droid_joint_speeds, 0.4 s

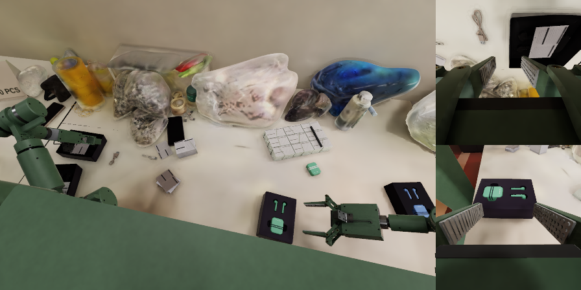R joints 97 -86 91 92 54 -95 99, 340 -247 77, 4 77 -64, 100 -5 0, 85. L joints -102 -97 52 -110 -3 94 -145, 474 629 97, 46 2 -89, -5 100 0, 49. Torso joints 270. Base. Head 12 58. Camera 116 12 828, 52 11 -85, 20 -98 0

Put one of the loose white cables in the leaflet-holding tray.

[0.00, 0.00, 0.00, 0.00, 0.00, 0.00, 0.00, 0.00, -0.48, -0.20, 0.15, 0.45, 0.82, 0.45, -0.11, 0.41, 0.000, 0.000, 0.000, 0.000, 0.00, 0.00]
